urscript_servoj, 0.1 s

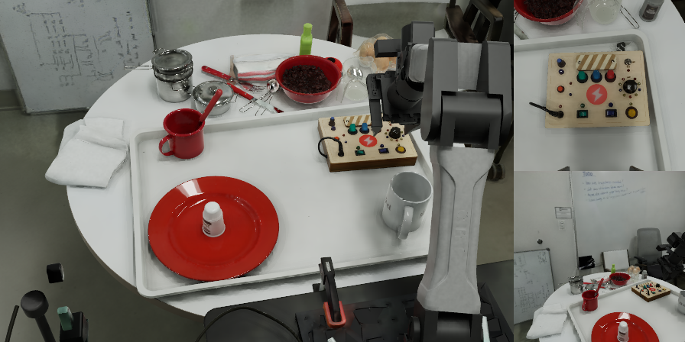R joints -17 134 98 -23 -6 -8, 507 -139 156, 53 -4 -85, -11 -99 -2, 60. Camera -277 288 947, 67 -13 -73, -20 -98 0
servoj([-0.2901, 2.3309, 1.7111, -0.4050, -0.1098, -0.1473])
rq_move(47)

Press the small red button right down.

servoj([-0.2955, 2.2700, 1.7063, -0.3799, -0.1202, -0.1471])
rq_move(48)
